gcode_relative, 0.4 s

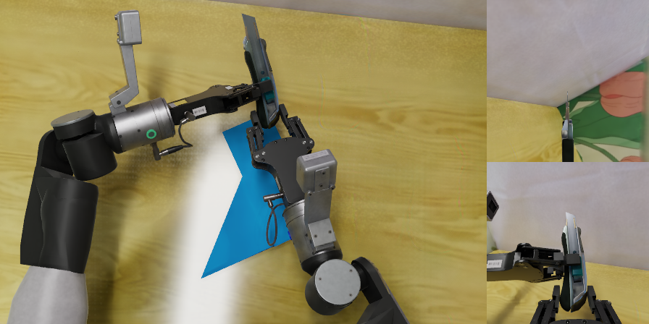R 450 23 129, 90 42 -14, 40 -90 -15, 35. L 489 41 149, 46 -88 -11, -43 -33 84, 17. Camera 163 26 981, 25 3 -97, 12 -99 0

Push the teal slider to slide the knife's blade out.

T1 G91 G1 X-0.5 Y-0.2 Z0.0 A0.0 B0.0 C0.0 S0.0
T2 G91 G1 X12.7 Y5.6 Z8.2 A0.0 B0.0 C0.0 S13.5
